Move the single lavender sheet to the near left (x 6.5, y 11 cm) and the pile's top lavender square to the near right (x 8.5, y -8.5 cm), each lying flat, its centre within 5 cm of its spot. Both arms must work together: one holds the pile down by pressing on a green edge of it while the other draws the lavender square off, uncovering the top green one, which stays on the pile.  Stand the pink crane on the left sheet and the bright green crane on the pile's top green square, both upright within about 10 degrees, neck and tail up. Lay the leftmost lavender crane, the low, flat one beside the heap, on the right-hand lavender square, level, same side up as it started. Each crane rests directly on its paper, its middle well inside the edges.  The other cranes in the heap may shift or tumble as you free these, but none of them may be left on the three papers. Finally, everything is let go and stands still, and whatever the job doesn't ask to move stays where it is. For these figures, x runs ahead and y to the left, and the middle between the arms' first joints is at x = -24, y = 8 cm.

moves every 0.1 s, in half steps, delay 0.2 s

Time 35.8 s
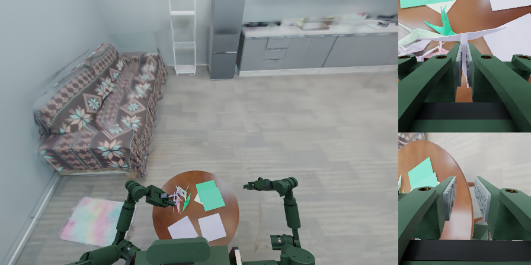C546 R580789398454582534587550497024e619763309 L462795371555583506511501401005e401765306

L631534458505502502500e516504492
L629534445504502500500e516502492
L627532433504504500500e519502493
L618530426504506498500e519500493
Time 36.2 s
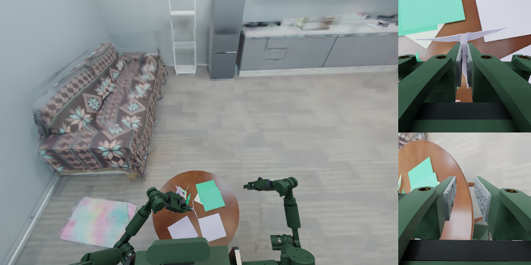C546 R580789398454582534587550497024e619763309 L490801364554584509511504401005e404766305

L602526427504506496500e516502492
L581522433503506496500e513502491
L558518445502506499500e513500494
L535510467e507500496
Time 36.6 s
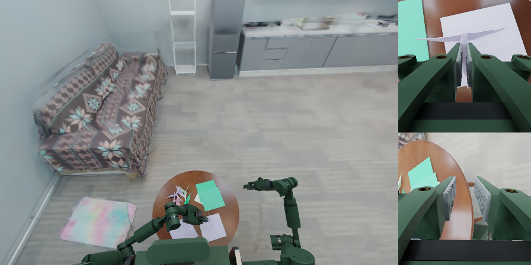C546 R580789398454582534587550497024e619763309 L514807349556582509507506400005e408766303

L512504488e501502497
hold
hold
hold
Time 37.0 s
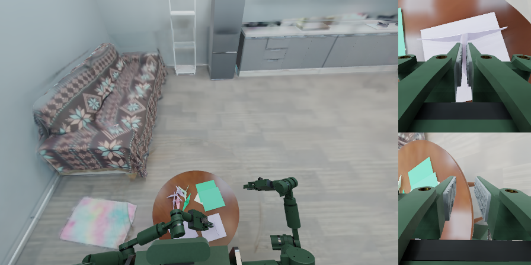C546 R580789398454582534587550497025e619763309 L520809344556582509505507400005e410766303

hold
L500512500
L500522500
L500522500e516518461
L500518500e524518453
L502508495499500498522
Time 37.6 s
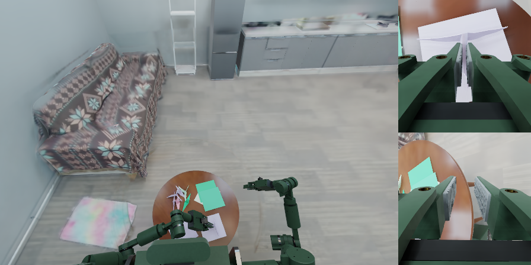C546 R580789398454582534587550497025e619763309 L520812344556582509505507400005e410767301

L501502497499500498522
L500502500500500500518e517506476
L500500500500500500505e523506471
L501490497
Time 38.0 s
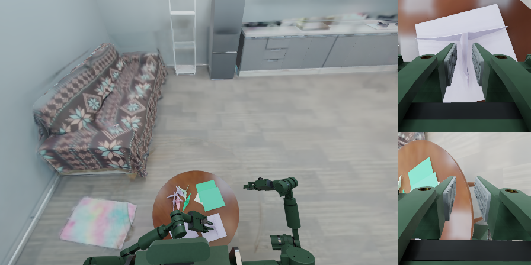C546 R580789398454582534587550497025e619763309 L520814344557582509505507400023e413769296

L497482499
L497478499
L497478499e520498486
L496478502e521498483
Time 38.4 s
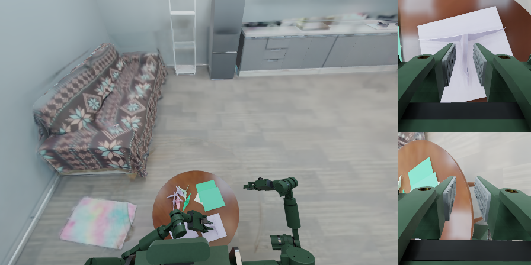C546 R580789398454582534587550497025e619763309 L520811343557582509505507400024e415769294

L497478499
L497480499
L496480502
L496478502
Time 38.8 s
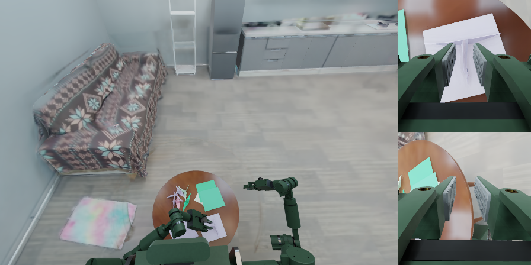C546 R580789398454582534587550497025e619763309 L519807343557582509505507400024e418768293

L497478499
L498488501
hold
hold
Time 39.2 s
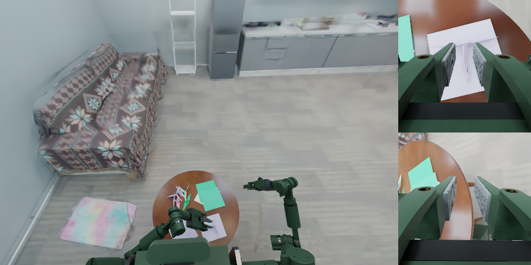C546 R580789398454582534587550497025e619763309 L519802343557582509505507400024e418767294

hold
hold
hold
hold
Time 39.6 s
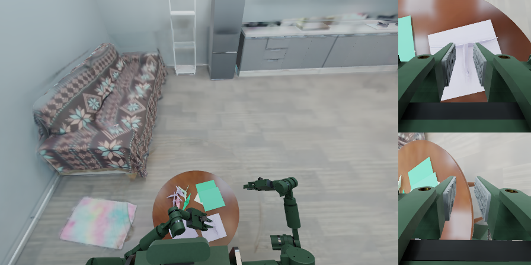C546 R580789398454582534587550497025e619763309 L519802343557582509505507400024e419767294

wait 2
L490506503e494502501
L463518516494500501500e476506510
L428528535489500501500e454506525
L398524555488498499500e434508533
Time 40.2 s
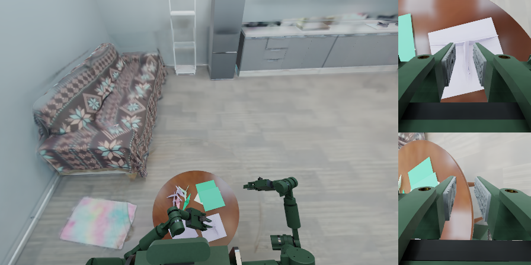C546 R580789398454582534587550497025e619763309 L516803344557582508505506400024e417768294

L374512571489496496500e418504538
L364490585494494492500e409498541
L355466596497494490500e402490541
L357442595503494487500e406482540
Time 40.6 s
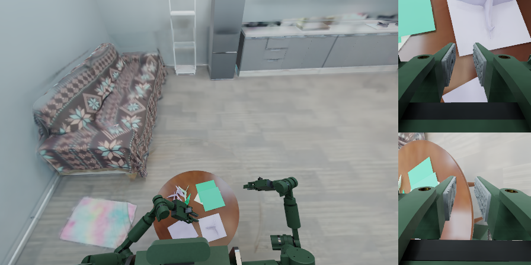C546 R580789398454582534587550497025e619763309 L493807356559581502507497400024e402769300

L368424590510492484500e410480531
L386420576513494485500e422480523
L414430556510496488500e443480519
L449454532505496493500e468486511
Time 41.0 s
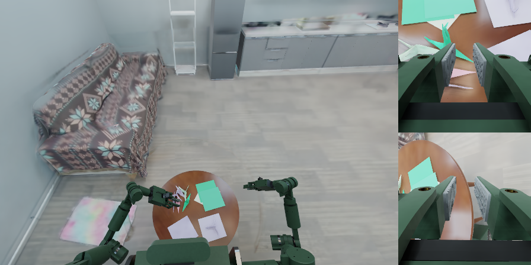C546 R580789398454582534587550497025e619763309 L464794375567574507510500401024e384766308

L481484512e488496504
L497498504
hold
hold
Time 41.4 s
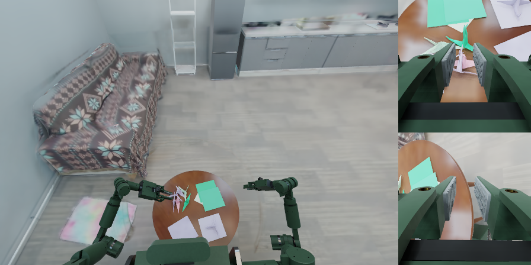C546 R580789398454582534587550497025e619763309 L455786381570571511513503401024e377763310

hold
L503510501
L504520500
L506526499
L506526499
L504526500
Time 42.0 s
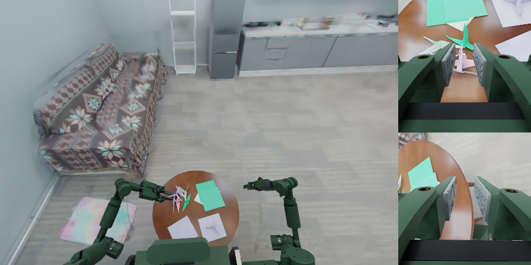C546 R580789398454582534587550497025e619763309 L456789381570571511512503401024e377764309

L505526502
L507526501
L506526499
L506526499
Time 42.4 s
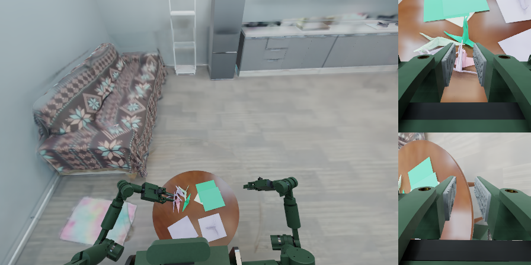C546 R580789398454582534587550497025e619763309 L457794382570571511512503401024e378765307

L506526499
L507524501
L507524501
L510520502
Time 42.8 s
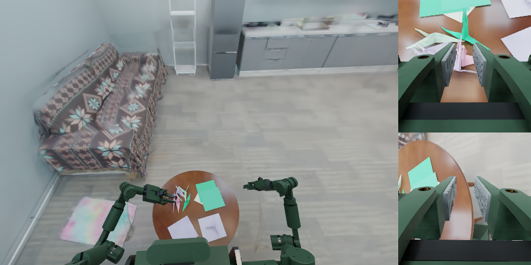C546 R580789398454582534587550497025e619763309 L459800382570571511512503401024e379767306

L512518501
L512518501
L512518501
L507510501500500500495
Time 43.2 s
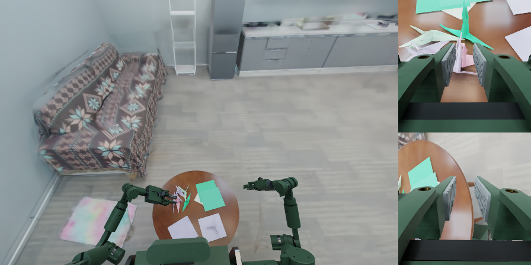C546 R580789398454582534587550497025e619763309 L461804382570571511513503401024e380767305

L502502499500500500495
L500500500500500500495
L500502500500498500490
L500500500500500500490
